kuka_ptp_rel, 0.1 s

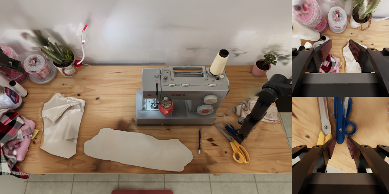R joints -6 27 -29 -94 99 53 7, 339 -497 23, -13 -11 -98, 65 -76 0, 33. L joints 43 48 -88 -89 -51 113 -34, 560 544 270, 28 1 -96, 4 -100 0, 50. Camera 24 -28 1050, 47 0 -88, 1 -100 0

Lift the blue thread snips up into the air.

R: GRIP(31.0)
L: GRIP(50.2)
